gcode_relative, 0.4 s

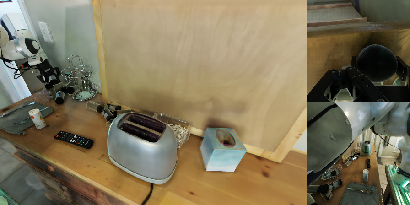R 616 452 27, 15 -18 -97, 99 1 15, 60. Camera 86 -562 548, 74 35 -57, 46 -89 5

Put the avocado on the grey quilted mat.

G91 G1 X0.3 Y0.3 Z0.1 A0.0 B0.0 C0.0 S59.6
